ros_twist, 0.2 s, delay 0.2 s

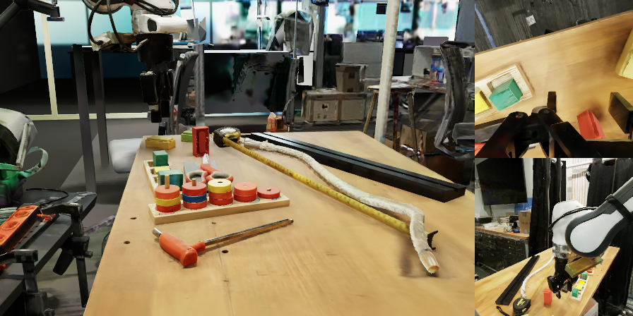R 391 189 91, 3 -3 -100, 11 99 -3, 51. Camera 600 -754 265, -4 96 -27, 100 5 0

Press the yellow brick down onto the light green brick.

twist: {linear: {x: -0.018, y: 0.080, z: -0.001}, angular: {x: 0.01, y: 0.00, z: -0.19}}
gripper: {position: 0.050}
